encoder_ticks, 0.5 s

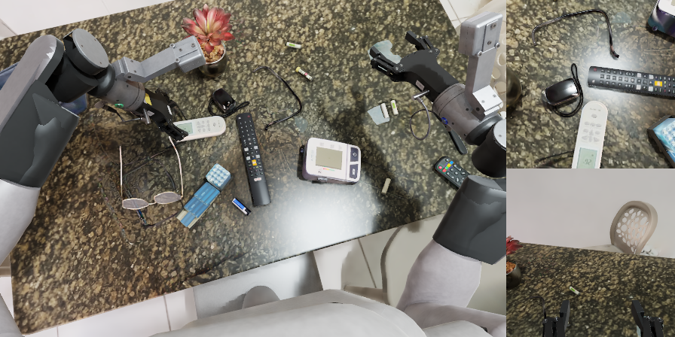R joints -5 10 35 -125 -1 47 49, 464 -331 237, 93 23 -27, 24 -97 -1, 70. L joints -59 37 59 -88 2 50 -79, 469 101 103, 4 -35 -94, -99 -16 1, 70. Camera 146 3 748, 27 -6 -96, -21 -98 0
1989,2158,2446,620,2032,2579,2607,70,1379,2473,2719,1051,2075,2619,1145,70

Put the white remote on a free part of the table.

1989,2158,2446,620,2032,2579,2607,70,1235,2349,2933,1165,2064,2568,1142,70
